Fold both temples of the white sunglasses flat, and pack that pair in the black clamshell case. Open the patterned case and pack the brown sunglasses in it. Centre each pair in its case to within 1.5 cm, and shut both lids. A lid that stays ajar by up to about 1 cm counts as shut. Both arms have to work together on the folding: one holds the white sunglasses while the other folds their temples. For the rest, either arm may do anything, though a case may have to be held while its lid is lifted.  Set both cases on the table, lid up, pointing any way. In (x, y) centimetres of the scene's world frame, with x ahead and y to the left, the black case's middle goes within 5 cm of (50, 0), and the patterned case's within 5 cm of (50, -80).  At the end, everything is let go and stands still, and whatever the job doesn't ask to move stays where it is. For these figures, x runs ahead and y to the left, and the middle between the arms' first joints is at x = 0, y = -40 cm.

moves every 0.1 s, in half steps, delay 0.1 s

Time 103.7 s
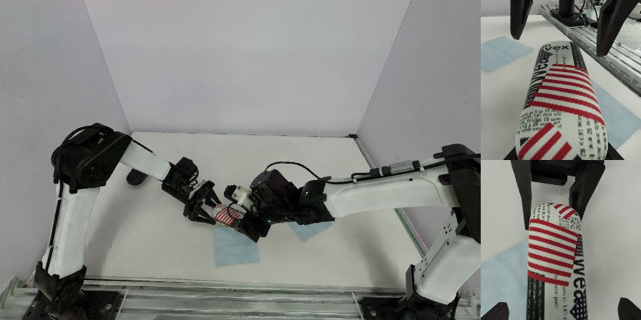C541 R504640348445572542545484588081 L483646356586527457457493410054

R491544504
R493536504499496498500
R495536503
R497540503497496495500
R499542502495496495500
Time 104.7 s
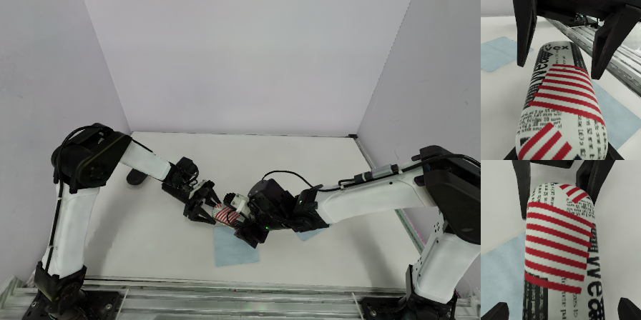C541 R504646348445573541545484588081 L483646356586527457457493410054

R498526501497496495500
R498526501497496495500
R500524500497496495500
R499510502
R497498503
R497494503
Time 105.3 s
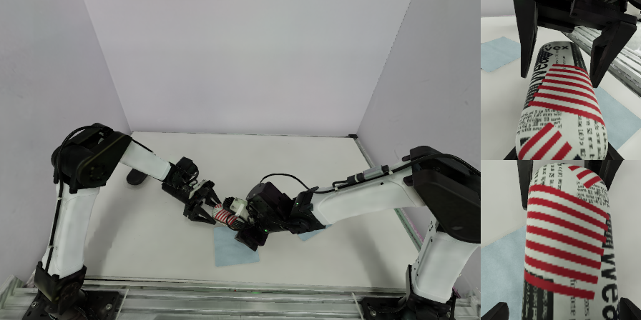C541 R504650348447575539543485589081 L483646356586527457457493410054

R497494503
R498496501
R498496501
R498496501
R498496501
R498496501
R498496501
R498496501
R498496501501500502495
R498496501501500502495
R498496501501500502490
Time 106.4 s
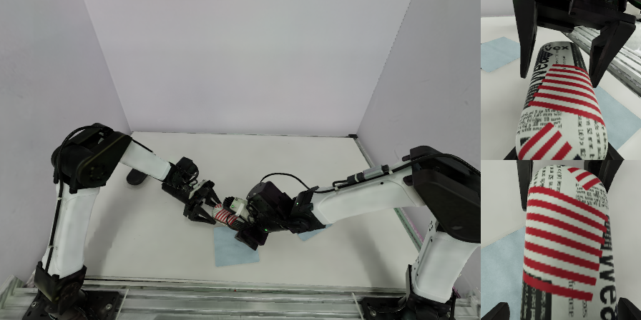C541 R504650348446575539543485589077 L483646356586527457457493410054

R500498500500500500490
R502500501500500500490
R502500501500500500490
R501500498500500500490
R499500496500500500490
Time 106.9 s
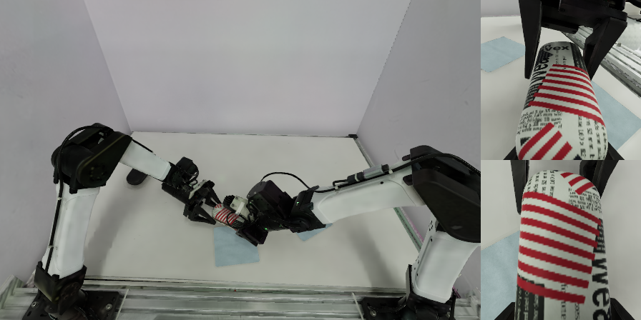C541 R504650349446574540544484588059 L483646356586527457457493410054

R499500496500500500490
R499500496500500500495
R500500494498498499495
R499500496498498499495
R499500496500500500505
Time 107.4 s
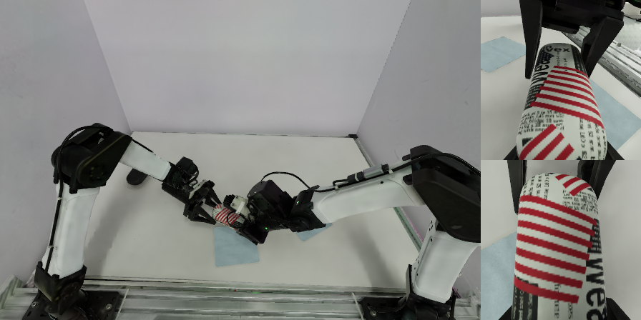C541 R504650349446574540544484588058 L483646356586527457457493410054

R501500496
hold
R501502496
R499500496
R501500496
R501500496
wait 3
L500500500500500500525
L500500500500500500525
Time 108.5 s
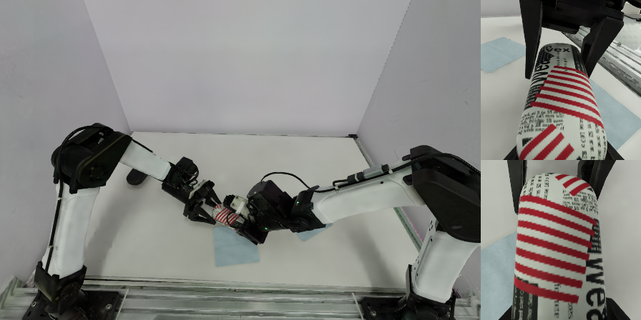C541 R504650349446574540544484588058 L483646356586527456457493410058

L500500500499500502520
R502496507 L498506501
R501494513 L498508501
R501494513 L498508501
R536490535499514502500 L481502507
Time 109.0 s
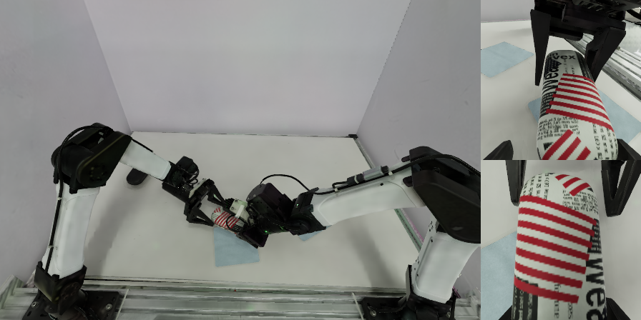C541 R504651347446575538542485589058 L483645357586525456456494410078

R574486557498526501500 L467496516
R606486576497536503500 L450484524
R619482581497540503500 L437482527
R614488576497540505500 L426472515494500507500
R611496573497538503500 L422466506487502509500
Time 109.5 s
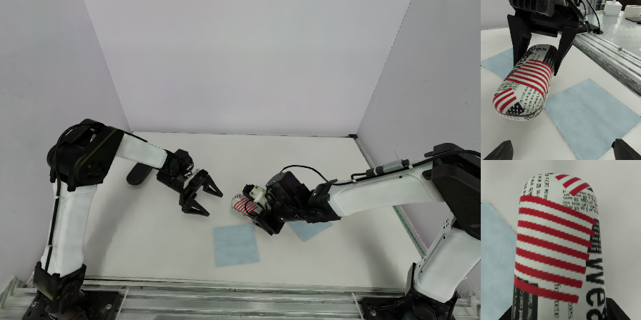C541 R522648360454575548560486579058 L477638364588526459458500409078

R611502571495538503500 L439486494487504511500
R611504571495536503500 L460506485487504509500
R611502571495536503500 L478526475489506511500
R611502571495536503500 L487532478489504510500
R610502569495536503500 L490532483491504510500
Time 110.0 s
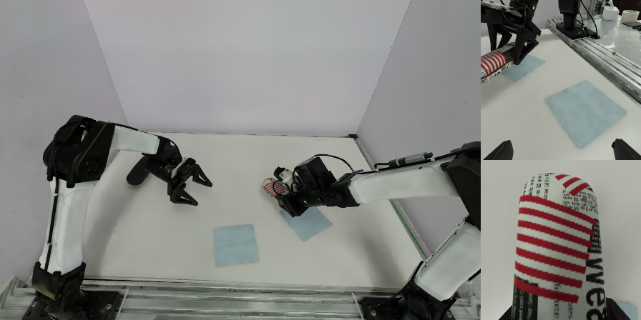C541 R545648375468575557579488560058 L471632365588525459458499409078

R611506567495536503500 L490532485491504510500
R610506569495536503500 L490532485491504510500
R610508571495536503500 L491530487492502508500
R608510574495536503500 L494520492494502507500
R605512580495536503500 L495510495
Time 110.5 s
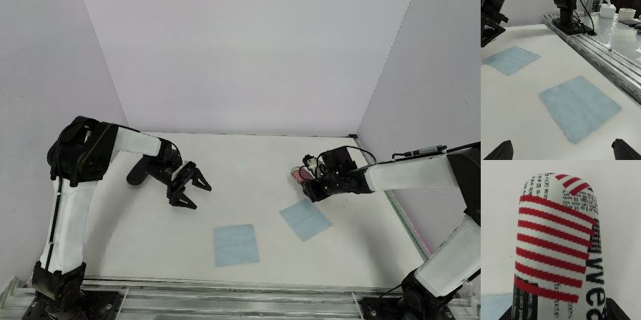C541 R568650387483577562592490538058 L470635364586527457456495410078

R603510586495536503500 L497504495
R603508587497536503500
R605508588497538503500
R607510589497538503500
R598518582499534504500
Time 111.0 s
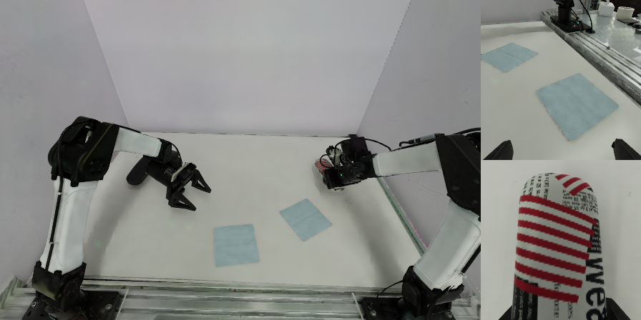C541 R590652402498578562599492514058 L470636363586528456456494410078

R589524578499530504500
R558534555501520504500
R532538542501512502500
R512538526502506501500
R503532521
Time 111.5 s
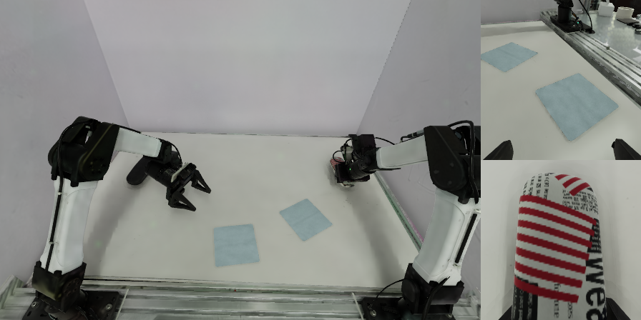C541 R601659408505580560600494501058 L470636363586528456456494410078

R503520521
R501512519
R502510515
R501512511
R502514509
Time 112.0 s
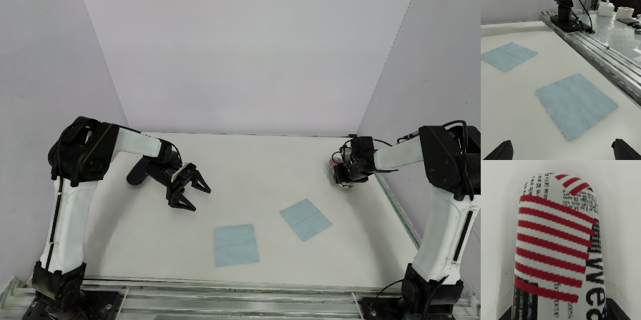C541 R601659410505579562600494500058 L470636363586528456456494410078

R502514507
R502512507
R503506505
R501502502
R502502501
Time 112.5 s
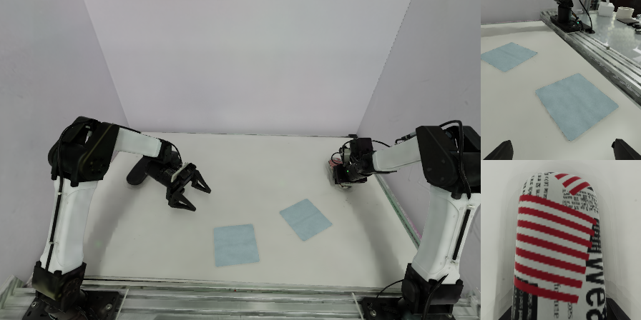C541 R601661411505578562600494500058 L470636363586528456456494410078

hold
hold
R502502501498500499522
R502502501498500499522
R502500501498500499515
hold
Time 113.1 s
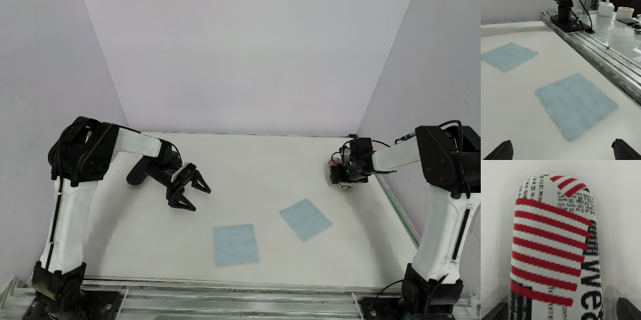C541 R602661412506578563600494499079 L470636363586528456456494410078

R499502498
R499502496
R499502496
R499502496
R498484493
R497466489
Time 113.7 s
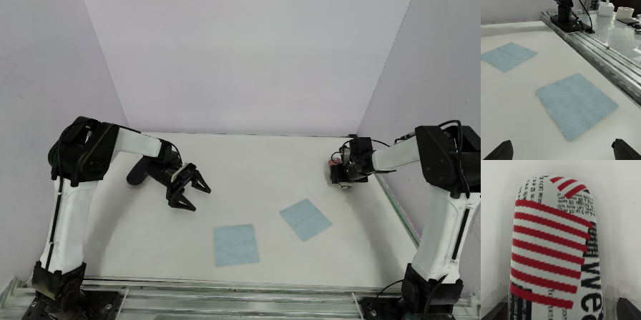C541 R602661412506578562600494499079 L470636363586528456456494410078

R495442486
R494422484
R491396485
R490378489508500500500
R490404491506500502500
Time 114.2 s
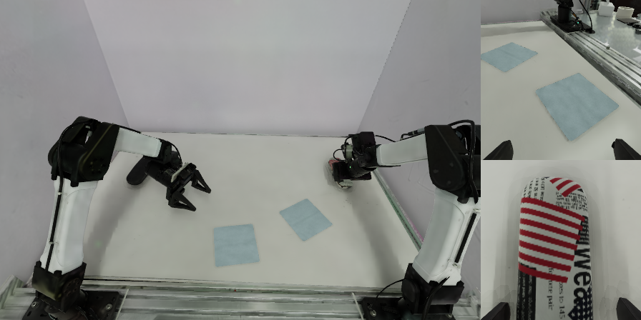C541 R602652409506580560600493499079 L470636363586528456456494410078

R492438492
R494472490
R494488490
R493486494
R494482498
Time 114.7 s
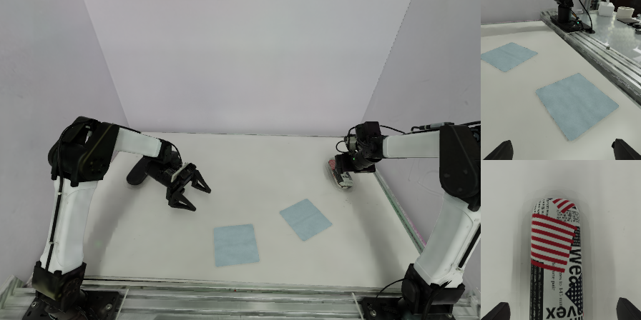C541 R601646408506580559600494499079 L470636363586528456456494410078

R496482501
R496482501506500500500
R498486501
R500492500
hold
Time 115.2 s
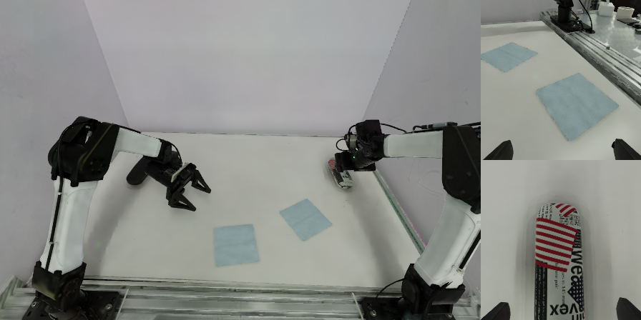C541 R600643408505579561600494499079 L470636363586528456456494410078

R502508499
R502508499
R502508499
R501508498
R501508498
R501506498
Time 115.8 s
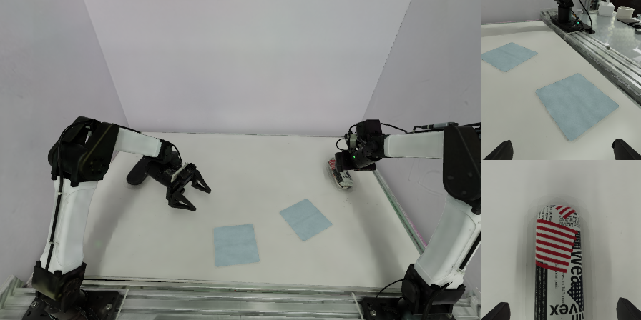C541 R600643408506579561600494499079 L470636363586528456456494410078

R500504500
R500504500
hold
hold
hold
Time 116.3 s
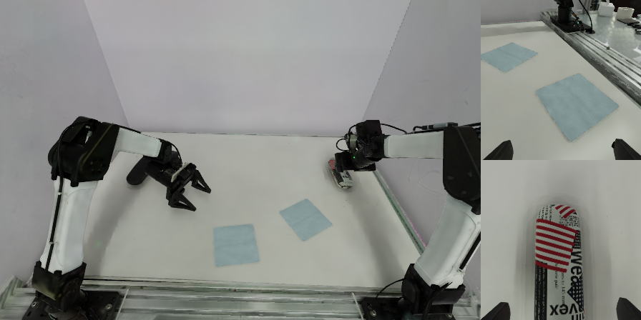C541 R600644408506579562600494499079 L470636363586527456456494410078

hold
hold
hold
hold
hold
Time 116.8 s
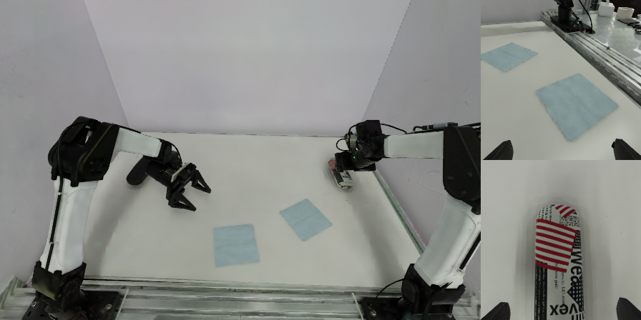C541 R600644408506579562600494499079 L470636363586527456456494410078

hold
hold
hold
hold
hold
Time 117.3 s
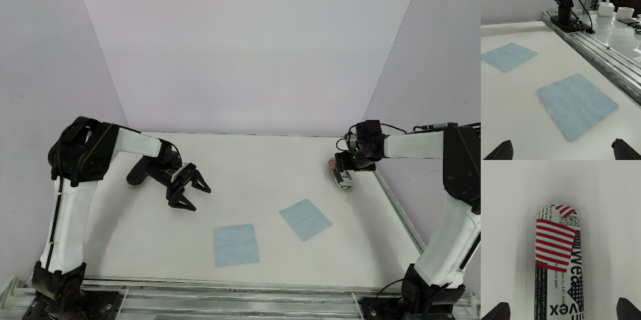C541 R600644408506579562600494499079 L470636363586527456456494410078

done
